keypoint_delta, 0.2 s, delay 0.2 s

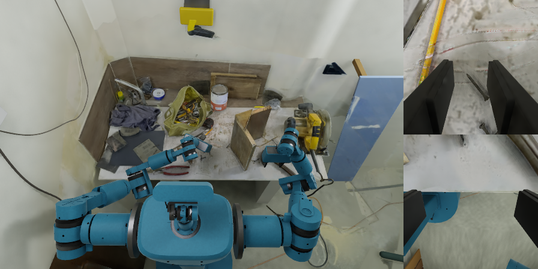R 370 1163 540, -2 100 -1, 100 2 0, 72. L 13 1245 705, 28 87 42, 86 -3 -51, 27. Camera 1294, 0 85 53, 100 0 0

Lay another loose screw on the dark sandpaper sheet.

R500500500 L538497486511490512500494511
